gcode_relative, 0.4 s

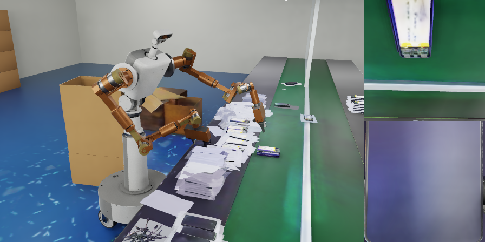R 504 57 44, -3 42 -91, 100 6 0, 64. L 860 247 163, 35 6 -94, -19 98 -1, 84. Base. Camera 1335 -1649 896, -46 82 -34, 87 49 0

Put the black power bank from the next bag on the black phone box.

T1 G91 G1 X-2.5 Y0.8 Z-4.9 A0.0 B0.0 C0.4 S84.0
